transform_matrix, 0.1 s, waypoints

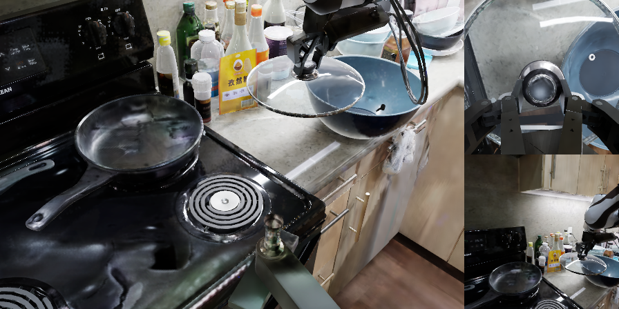R 667 -95 212, 23 -5 -97, -10 -99 3, 46. Camera 82 571 667, 61 -48 -63, -62 -79 0
matrix: 0.969 -0.095 0.229 0.667 -0.086 -0.995 -0.053 -0.095 0.233 0.032 -0.972 0.212; gripper: 0.046

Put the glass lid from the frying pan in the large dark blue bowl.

matrix: 0.965 -0.077 0.251 0.658 -0.074 -0.997 -0.022 -0.115 0.252 0.002 -0.968 0.232; gripper: 0.006
